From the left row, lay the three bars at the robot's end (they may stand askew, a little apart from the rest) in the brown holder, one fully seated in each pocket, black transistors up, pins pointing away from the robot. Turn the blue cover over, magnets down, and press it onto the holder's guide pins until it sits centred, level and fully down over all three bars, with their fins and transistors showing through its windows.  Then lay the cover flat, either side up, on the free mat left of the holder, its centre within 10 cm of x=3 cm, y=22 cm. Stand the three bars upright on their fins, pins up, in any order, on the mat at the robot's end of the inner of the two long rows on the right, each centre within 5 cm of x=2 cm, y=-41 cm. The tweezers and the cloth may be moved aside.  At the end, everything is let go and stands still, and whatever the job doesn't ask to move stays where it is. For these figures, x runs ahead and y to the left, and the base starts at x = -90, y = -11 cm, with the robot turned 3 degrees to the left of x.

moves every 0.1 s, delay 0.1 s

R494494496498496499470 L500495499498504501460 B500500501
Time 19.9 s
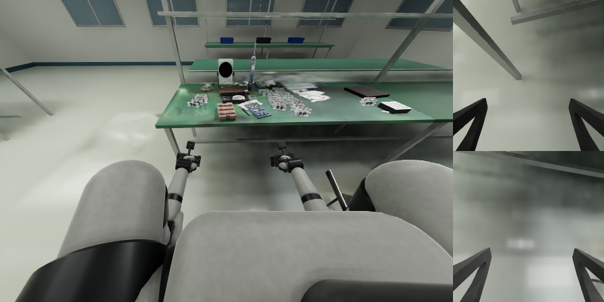C546 R584656384512566574598479503089e575604266 L440656382483565575597524500090e453604265

R490491490496492497470 L502488499497509501460
R483481486494486496483 L501479498496515503460
R480481480492483495500 L502474498495519503465
R478478479492482494500 L501473496494520504481
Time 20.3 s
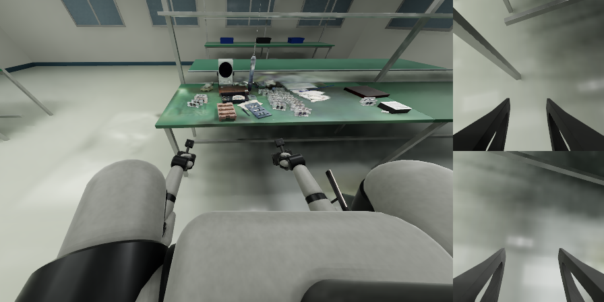C546 R578649381505569572595475517058e581602265 L439651381491568573595527487034e446601264

R478478479491482494500 L499473495493520504493
R478477479491482494500 L502474495493520504500
R480471483493482494500 L501474495493520504500
R480471484493482494500 L501474495493520504500
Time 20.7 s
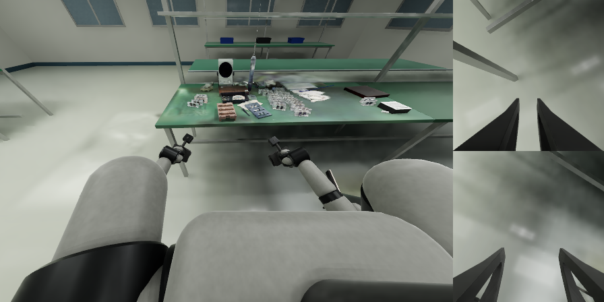C546 R567638372491577563584472546059e594594264 L439640380508575566585529456019e431590264

R479473482492482494500 L500473495493520504500
R480472483492483494500 L500473494493520504500
R480471484493483494500 L501473494493520504500
R480471484493482494500 L501474494493520504500
